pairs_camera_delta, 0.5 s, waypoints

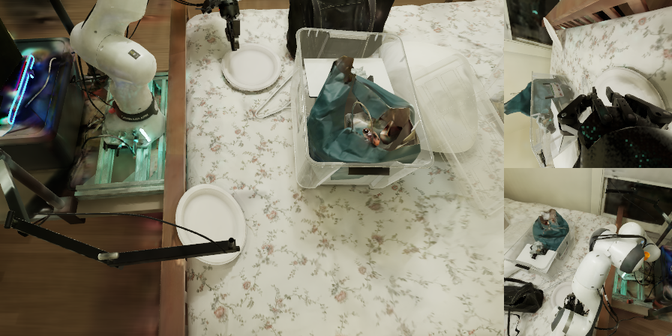R -66 -478 1320, 15 98 15, -31 -10 95, 30. Camera 1068, 1 -46 -89

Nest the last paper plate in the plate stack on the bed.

position x=-42 y=+196 z=-114 rotation rx=-9.8 ry=-9.3 rz=+9.2 grip=-1
